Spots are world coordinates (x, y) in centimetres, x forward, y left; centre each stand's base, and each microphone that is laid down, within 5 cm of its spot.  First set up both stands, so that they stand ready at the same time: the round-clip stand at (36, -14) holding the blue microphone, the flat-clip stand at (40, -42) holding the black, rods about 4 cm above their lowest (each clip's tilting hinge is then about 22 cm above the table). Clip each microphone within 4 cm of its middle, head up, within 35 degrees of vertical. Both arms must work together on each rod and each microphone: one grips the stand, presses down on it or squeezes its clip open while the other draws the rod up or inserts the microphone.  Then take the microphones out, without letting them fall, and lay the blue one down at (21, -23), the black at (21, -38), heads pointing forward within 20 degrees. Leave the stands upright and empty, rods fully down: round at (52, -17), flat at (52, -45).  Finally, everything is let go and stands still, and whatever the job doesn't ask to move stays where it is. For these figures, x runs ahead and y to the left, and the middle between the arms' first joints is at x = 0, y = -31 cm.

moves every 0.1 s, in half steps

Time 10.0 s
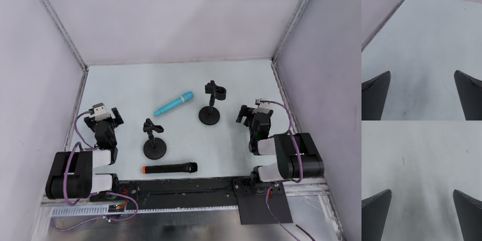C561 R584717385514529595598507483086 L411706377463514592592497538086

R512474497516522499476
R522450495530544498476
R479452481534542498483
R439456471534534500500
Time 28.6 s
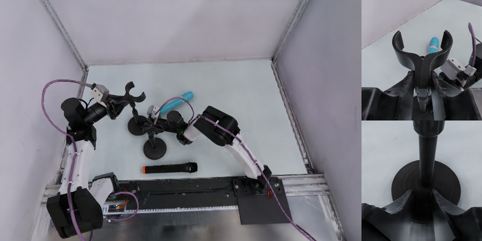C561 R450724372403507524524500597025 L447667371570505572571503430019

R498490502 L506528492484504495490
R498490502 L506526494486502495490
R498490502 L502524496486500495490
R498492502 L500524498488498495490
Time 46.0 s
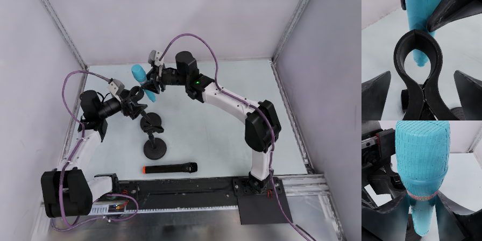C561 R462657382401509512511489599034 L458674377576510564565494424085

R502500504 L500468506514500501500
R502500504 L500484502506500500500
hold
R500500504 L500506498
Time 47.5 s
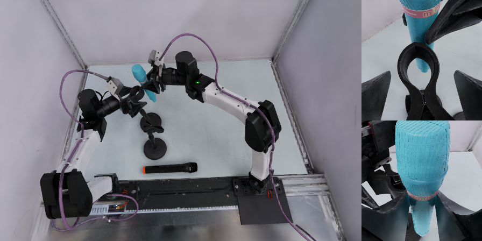C561 R462657383401510513512490599034 L458670377576507565565498424085

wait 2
R502498502500498502490
R504496502502496502490
R510496509
R515498515
R519498521
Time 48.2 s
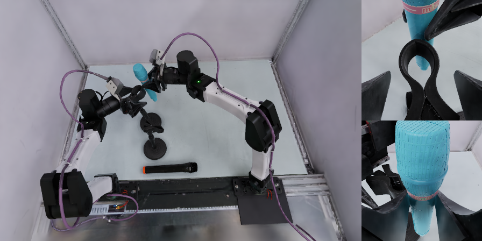C561 R463657384401510514513490599034 L458670377576507565565498424085

R519498523502494504490
R517498521502494504490
R515498517502492504490
R513500519502492504490
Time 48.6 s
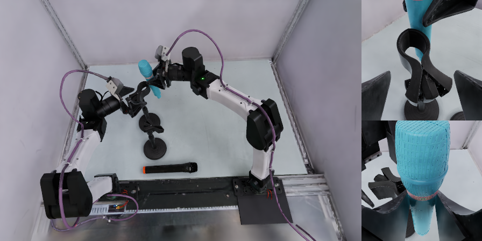C561 R468657388401509514513490599034 L458671377576507565565498424085

R511500519504494504490
R511500523504494504490
R513502529504498504490
R511504529
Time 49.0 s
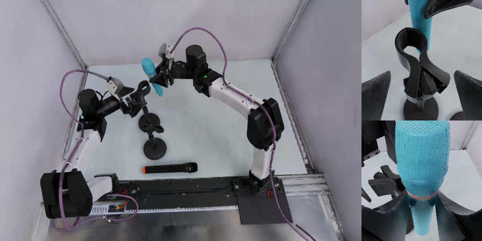C561 R470656390401508513513490599034 L458671378576508565565498424085

R507506526
R499508520
R495508516
R493510514
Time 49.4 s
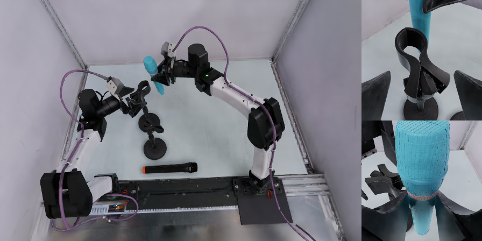C561 R471655391401508514513489599034 L458671378576508565565498424085

R493510514
R493510514
R493512516
R493512514
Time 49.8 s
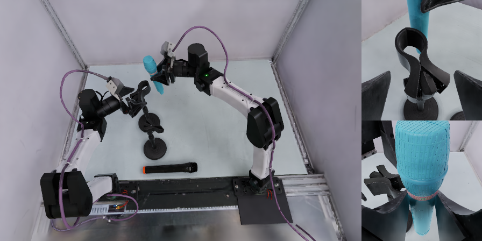C561 R471656392401507513512489599034 L458671378576508565565498424085

R497512510
R500506504
hold
R500496498
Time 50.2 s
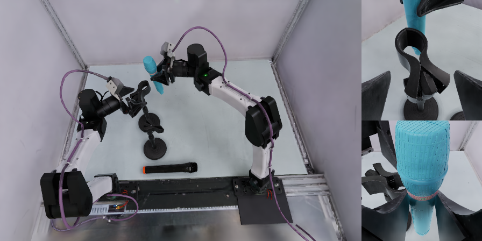C561 R471657393401507513512489599034 L458671378576508565565498424085

hold
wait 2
R532550506483512477490
R563600511468522456490
R603630515457534440490
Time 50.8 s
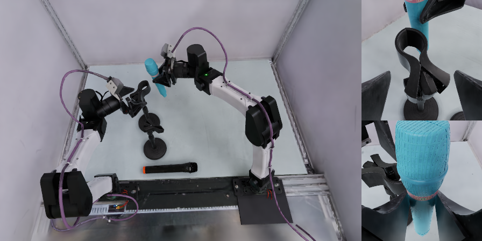C561 R472661394402512513513493599034 L458671378576508565565498424085

R633634515456542432490
R648624504458542430490
R649612488460540428490
R641606477462536428490
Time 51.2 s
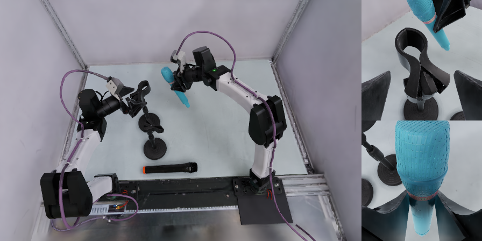C561 R492683399417550527535508593034 L458671378576508565565498424085

R632602473462534426490
R624596472462532426490
R618602474460530424490
R613620476456530420490
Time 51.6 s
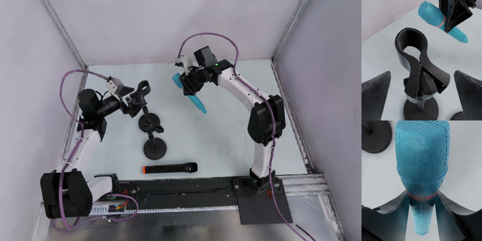C561 R505690398437572530550508586034 L458671378576508565565498424085

R614634472450530417490
R612630470448530417490
R608616468450530421490
R587604489461528436490
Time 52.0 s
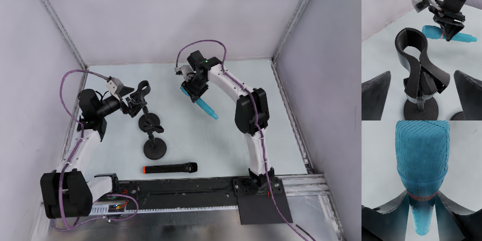C561 R517710399472594519564504576034 L458671378576508565565498424085

R572598508473524450490
R558596503478518463490
R553592491479514471490
R545578474481508477490
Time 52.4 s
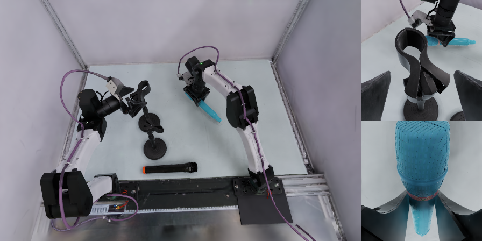C561 R523723403487598513571500571034 L458671378576508565565498424085

R534566468485504481490
R530562464485504483490
R530560460483502485490
R528548463485502485490
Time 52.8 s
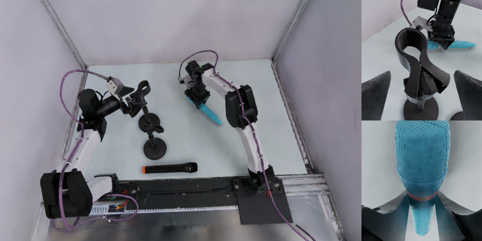C561 R524729402489599511572500570034 L458671378576508565565498424085

R528542463485502485490
R526536465485502487525
R526536465485502487525
R530534456481500485524
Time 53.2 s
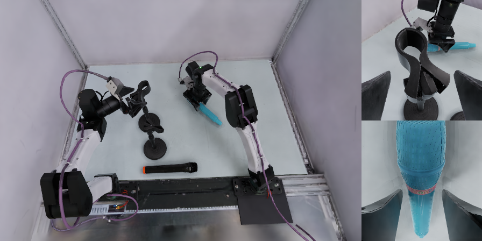C561 R524730402490599512572499570057 L458671378576508565565498424085

R537532444475500483500
R533512440475500485500
R529492437473500487500
R494454470492496508500
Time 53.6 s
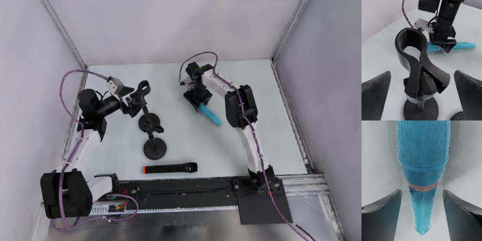C561 R525730400491599508572501570058 L458671378576508565565498424085

R456414508511492529500
R423390520527486550500
R405368521541480564500
R398372503546474569500
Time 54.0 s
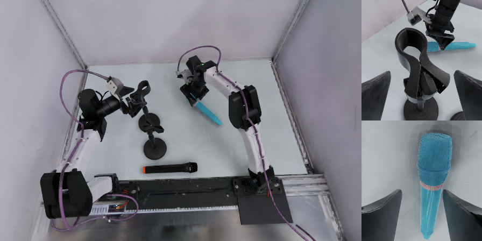C561 R516719404470593519569507572058 L458671378576508565565498424085

R397392483548468569500
R398432469545464564500
R396460458543460560500
R400474455543460558500
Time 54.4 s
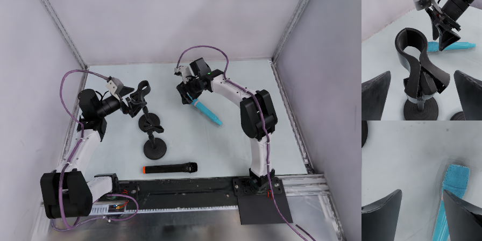C561 R506710401444577530558511581058 L458671378576508565565498424085

R404470455545460560500
R410462453545462560500
R414454453545462562500
R419452448541460560500
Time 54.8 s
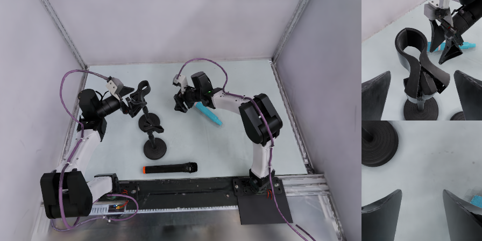C561 R493712394420552530540509591058 L458671378576508565565498424085

R425452442539460560500
R431456436535458560500
R437466433531458558500
R448490429523456551500
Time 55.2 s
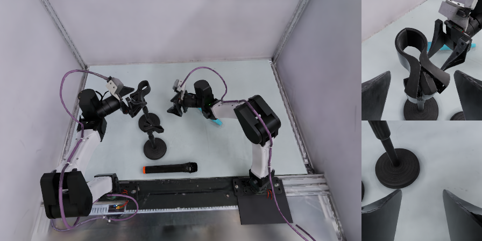C561 R484707388405523522522501597058 L458671378576508565565498424085

R456518428518454545500
R468556432506460530500
R477580441501464522500
R487580451495474512500
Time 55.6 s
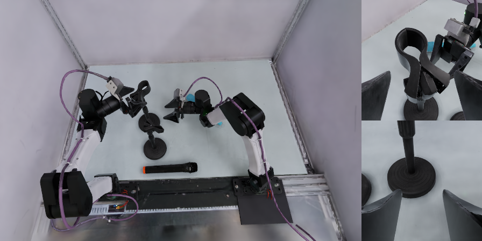C561 R479715383400507506506499600058 L458671378576508565565498424085

R490570461494482506500
R493536472496488502500
R493512480498492502500
R495502484
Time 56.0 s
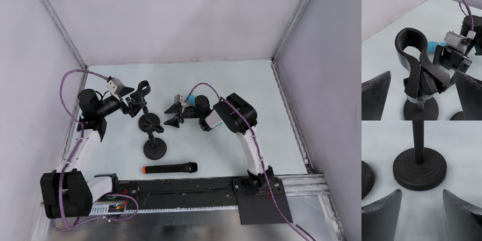C561 R479721380400505501501500600058 L458671378576508565565498424085

R495506486
R495510486
R495512486
R497512488
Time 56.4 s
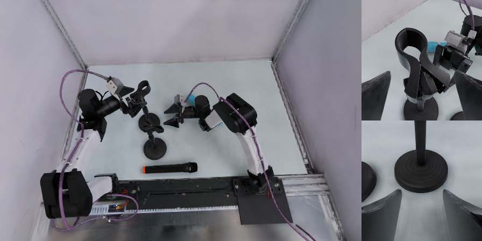C561 R478720380400504499499500600058 L458671378576508565565498424085

R499512490
R500512494
R502510496
R502508498
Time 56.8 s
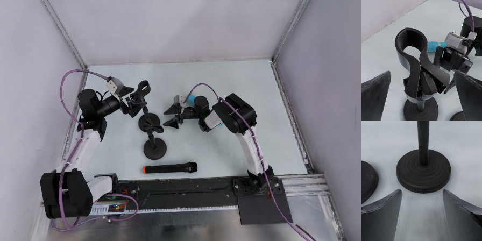C561 R478721379400504499499501600058 L458671378576508565565498424085

R502506498
R502506498
R502506498
R502506498
R502506498
R502506498
R502504498
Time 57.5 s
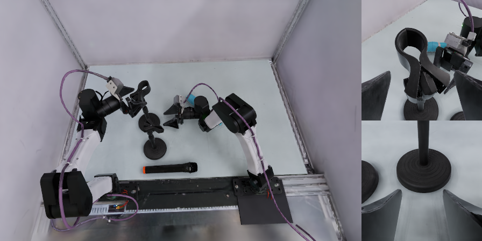C561 R478721379400505499499501600058 L458671378576507565565498424085

R502504498
hold
hold
hold
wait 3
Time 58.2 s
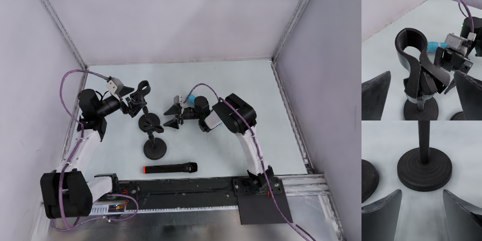C561 R478722379400505499499502600058 L458671378576507565565498424085

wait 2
R486506507498506498500
R471512513494510494500
R441510511494508494500
R417502514496506496500
R401482517504504502500
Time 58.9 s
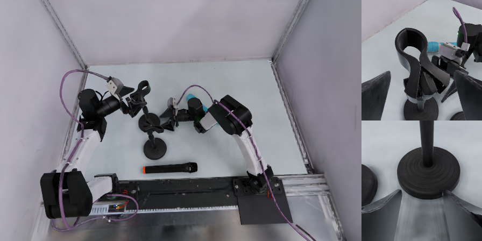C561 R470725377400509499500505600058 L458671378576507565565498424085

R401472517508502506500
R421474512506500506500
R441476513506502506500
R467478518504504504500
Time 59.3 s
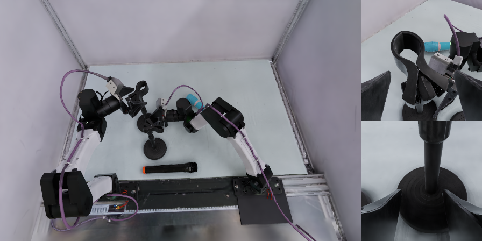C561 R459724376400507496496504600058 L458671378576507565565498424085

R481478521504504504500
R489478521504504504500
R489478519504504504500
R489478519506504504460
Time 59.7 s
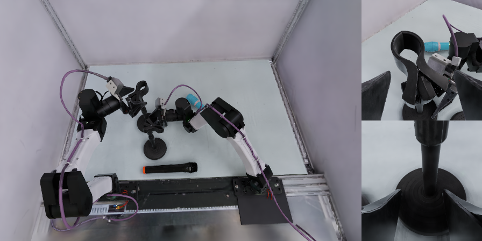C561 R458724376400508497497504600052 L458671378576507565565498424085

R489478519506504506460
R491480518506504506460
R495486510504502504480
R497488512504504504484
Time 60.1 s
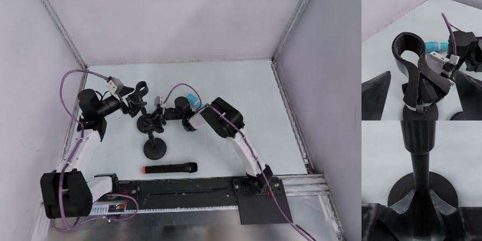C561 R457722378400507498499503600017 L458671378576507565565498424085

R497486516504508504484
R499484522504516504484
R499482528506524506490
R501482526504532504490
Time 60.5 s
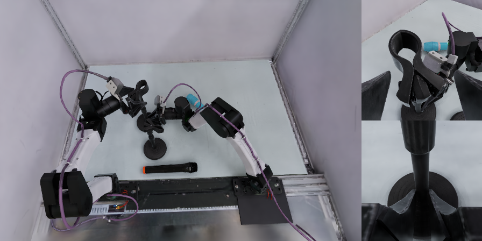C561 R457722380400507504504503600017 L458671378576507565565498424085

R503484518504534504490
R507484510504536504490
R512484505504536502490
R514486503502538500490
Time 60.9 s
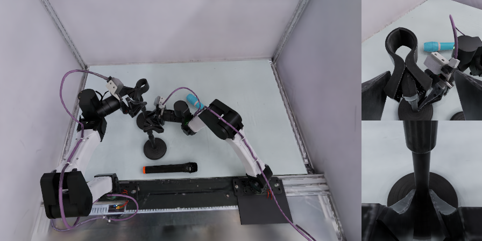C561 R456722382402505519519501598017 L458671378576507565565498424085

R514486503500536500490
R512486497500532500490
R510488493500526498490
R511488489498520498490
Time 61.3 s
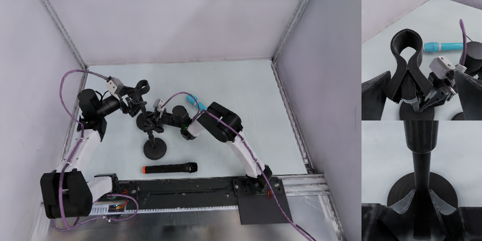C561 R456722381405505531531500595017 L458670378576507565565499424085

R509490486498514498490 L500504498
R511490489498508498490 L500504498
R511490489 L500504498
R511490489 L502504498
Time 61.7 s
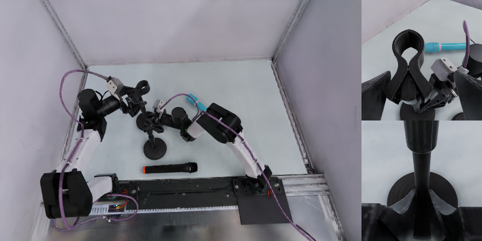C561 R456722381406506534534500594017 L458670378576507565565499424085

R511490489 L502504498
R511490491 L502504498
R511490491 L500504498
R509490490 L500504498
R504490494
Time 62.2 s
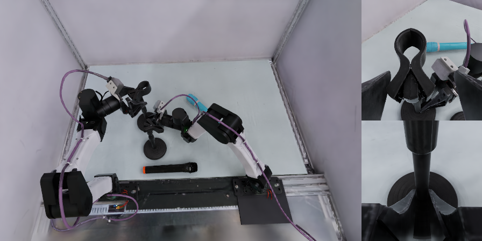C561 R457722380407507536536501593017 L458670377576507564564498423085

R500490496
R498490498
R498490500
R498490500
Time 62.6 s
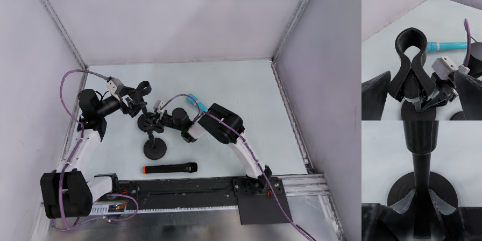C561 R458722380407508536536501593017 L458670377576507564564498423085

R498490500
R498490500
R498492502
R498492502
R498492502
R498492502
R498492502
R498492500
R498492502 L490508507500496500500
R498492502 L481516515500492500500
R498492502 L483516513500492500500
R498492502 L485514511502494500500
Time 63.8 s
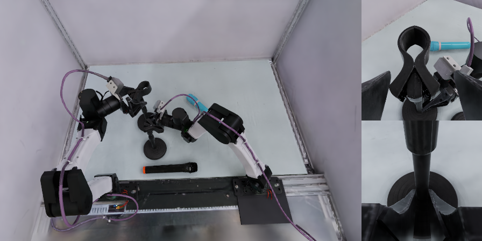C561 R458722380407508536536501593017 L458671378576508565565498424085

R498492500 L488510505
R498492502 L490506505
R498492502 L490506503
R498492500 L492506504
